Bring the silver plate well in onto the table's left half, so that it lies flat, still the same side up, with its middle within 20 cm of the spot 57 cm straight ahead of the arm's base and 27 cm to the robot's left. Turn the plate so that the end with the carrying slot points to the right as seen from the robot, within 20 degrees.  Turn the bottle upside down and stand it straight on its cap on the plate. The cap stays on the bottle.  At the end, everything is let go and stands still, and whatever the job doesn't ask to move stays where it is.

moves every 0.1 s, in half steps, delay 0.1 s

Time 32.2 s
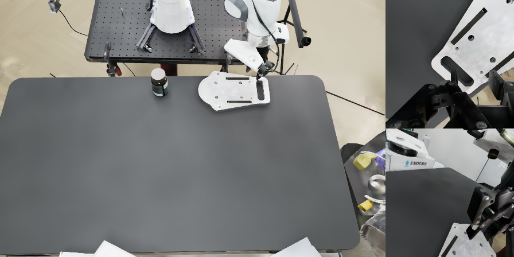C564 R560745421506600493425509565045e500597484

R546552479491414504500
R542548481493418503500
R537542481493424503500
R531536479495434501500
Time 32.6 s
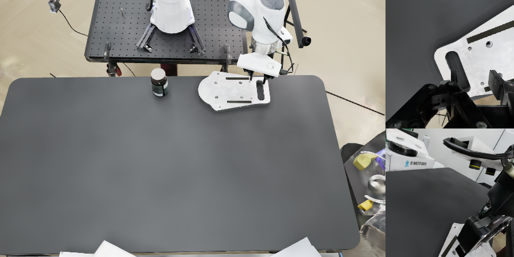C564 R565752420507600493405508529045e505601476

R526528481495444501500
R520522482496458500500
R517516484496468500500
R511508486498480499500
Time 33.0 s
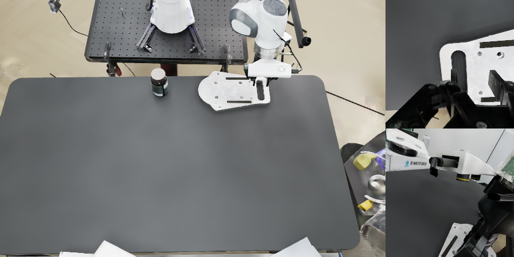C564 R568755420507599493400508506045e507603471

R508504486498488499500
R507500488498492499500
R506500487498494499500
R505500489
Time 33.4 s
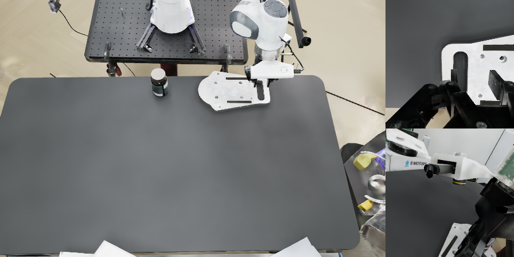C564 R568756419507599493400507502045e507604470

R503500490
R501500494
hold
hold
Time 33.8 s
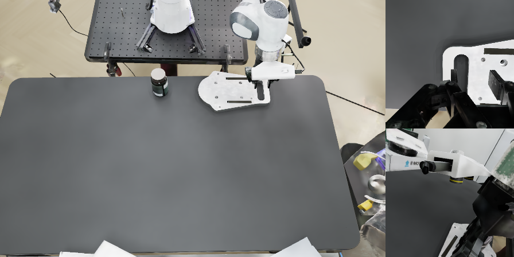C564 R568756418508599493400508500045e507604470

hold
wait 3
R509508494497502501500
R514516488496502500500
R532538489490502501500
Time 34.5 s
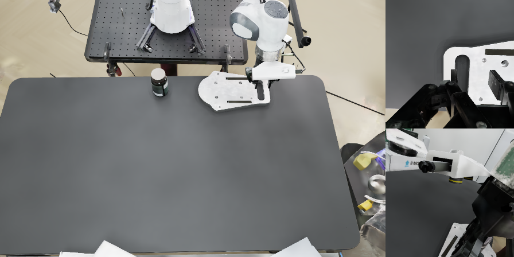C564 R569756417508599492400508499045e509605469

R547558496487504499500
R554572514488506500500
R553576525493506500500
R539560521495506501500
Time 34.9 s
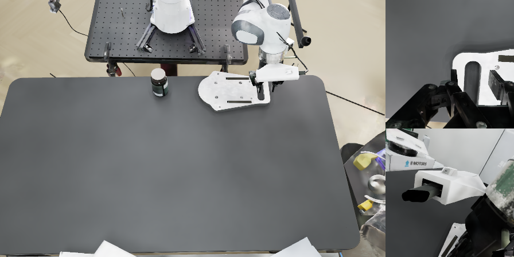C564 R575764419509599486400509498045e516610467

R529548513496506502500
R519538507497506501500
R515528502497506501500
R511526502497506501500
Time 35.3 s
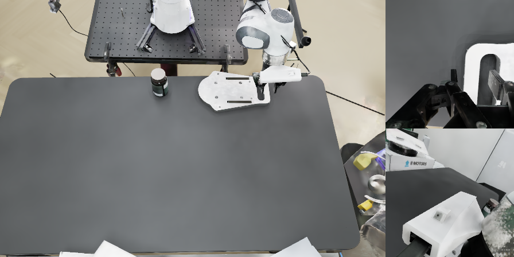C564 R579771422508599486400508498045e523615466

R507524500497506501500
R506522501
R505520499
R504520498
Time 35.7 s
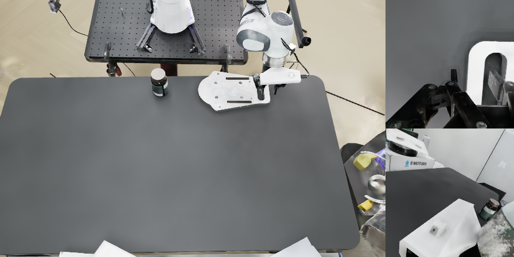C564 R579775422508599486400508499045e526617465

R503518495
R503516495
R503514495
R502510497
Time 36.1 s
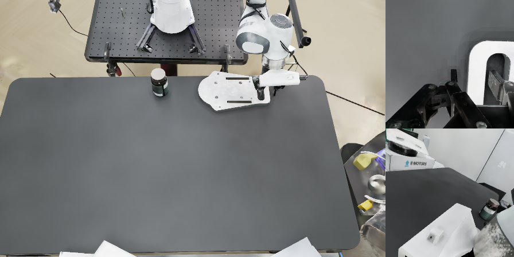C564 R579777422508599486400508499045e528619464

R502504497
R502502497
R503498495
R503498495
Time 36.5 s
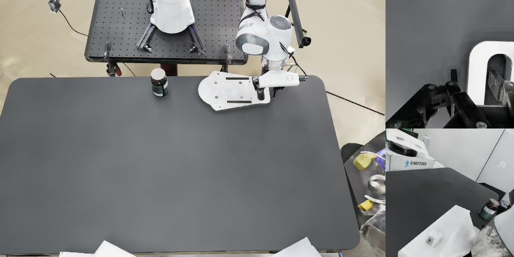C564 R579778422508599486400508499045e529620464

R502498497
hold
hold
hold
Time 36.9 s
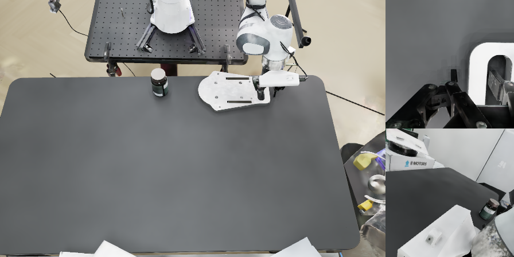C564 R579778422507599485400508500045e529620465

hold
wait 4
R501502494
R504506486501502498500
R507506469503506495500
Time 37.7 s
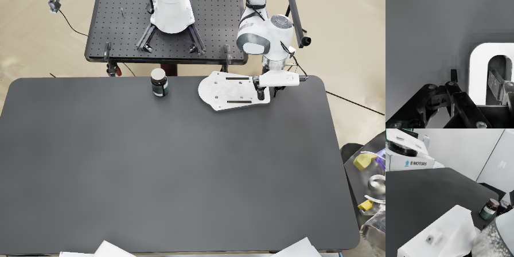C564 R580778422507598484400508501045e529620464

R509506454506512494500
R509504442508514491500
R511504436510516492500
R511504432509516494500
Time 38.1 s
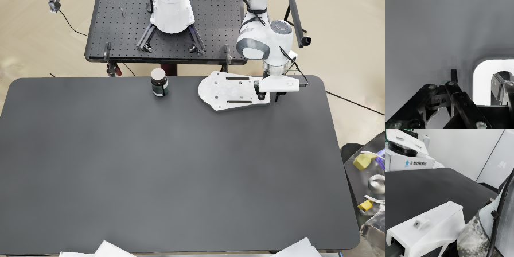C564 R581778415511598486401512508045e527622459

R515502425509518494500
R522502417507518492500
R527500413507520492500
R530500408504522493500
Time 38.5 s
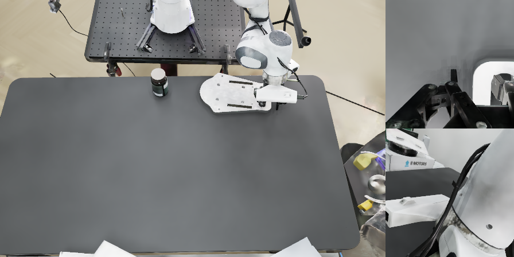C564 R581779405513598487403515519046e523624453

R531500402502524492500
R500500500500500500500
R500500500500500500500
R497500517
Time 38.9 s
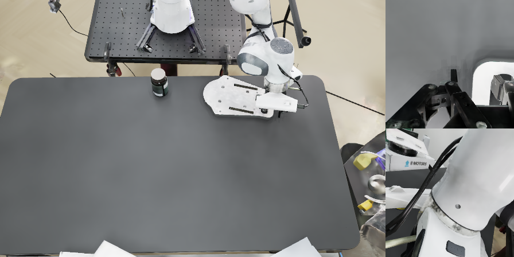C564 R582779400513598486404516522045e521626450

R497500517
R497500517
R497500517
R496492514
R496482514
R498484503502504501500
R499484495502508501500
R500486477501514498500
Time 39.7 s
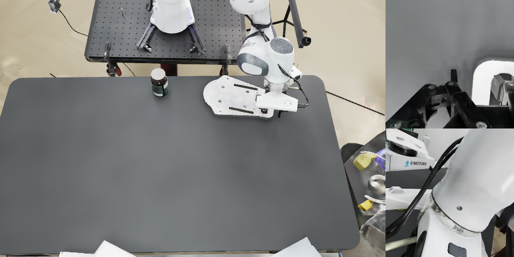C564 R582779400513598486404516523045e521626450

R501490461501518498500
R505490442501520498500
R508492425500522500500
R513496412501524498500
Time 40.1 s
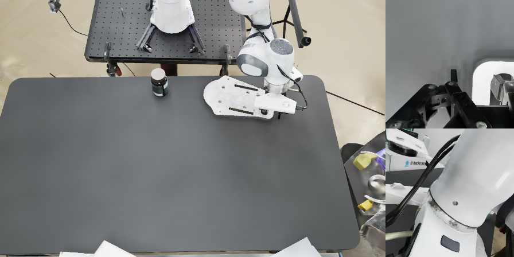C564 R581778396513598485406517530045e521627449

R518498405499526497500
R521502400500526496500
R522504399502526497500
R522506394503526495500
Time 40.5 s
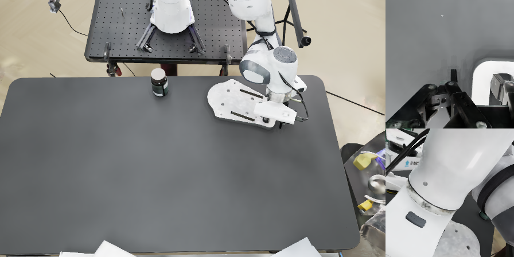C564 R582778385511598483410518540046e520630446

R523506392505526496500
R523504392506526494500
R520504393506526494500
R519504392506526494500
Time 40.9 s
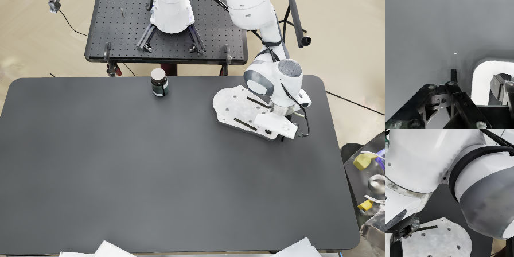C564 R583778372510598482416518551045e520635442

R516504393506526494500
R512504395506526494500
R508504395507526492500
R503504394507526492500
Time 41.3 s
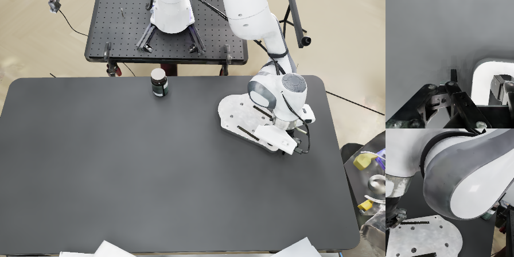C564 R582778360508598482422518561046e519641438

R497506393507528492500
R490506393507528492500
R484506395507530492500
R477506395509532494500
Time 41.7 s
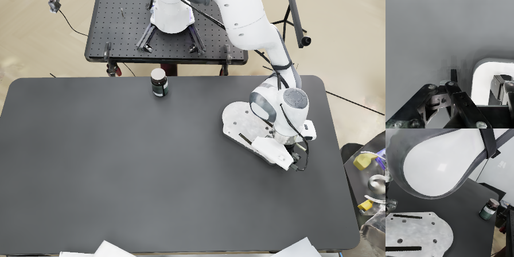C564 R580779347507598483431517571046e518648435

R471506394509532494500
R461506395507534492500
R454506395507534492500
R464506417504526493500
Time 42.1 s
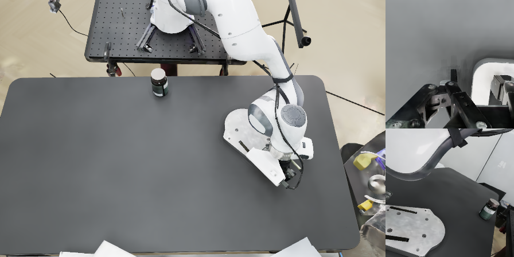C564 R574779335506599485444516581046e517654432

R500500500500500500500
R500500500
R497500498
R495500497
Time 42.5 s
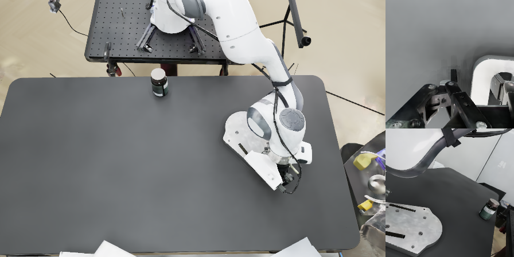C564 R574779334505599484443516581045e516656431

R495500497
R495500497
R497498498
R498496499
R498490499
R498484499
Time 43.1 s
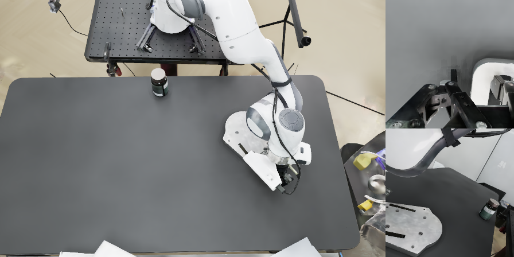C564 R573779334505599484443516581045e516656431

R490484494501506498500
R483484490501510498500
R472486481502514497500
R462486474502516497500
R454488468504518498500
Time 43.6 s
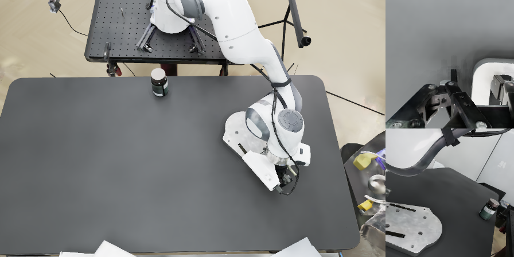C564 R572778332505598484448517584045e515656431

R450490463504520498500
R449492460504522498500
R450494458504522498500
R449498457502524497500
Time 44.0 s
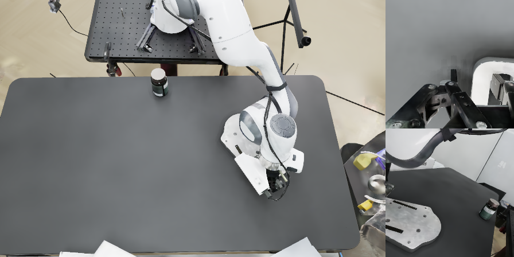C564 R565777328505599484457516589045e513656430

R447500456502524497500
R444498457502526497500
R442498458502526497500
R439498458502526497500
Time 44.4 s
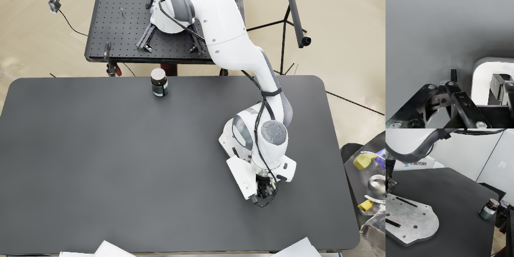C564 R557777323504599485469516594045e510658428

R437498462502526497500
R435498465501526498500
R433498468503528499500
R432498473503528499500
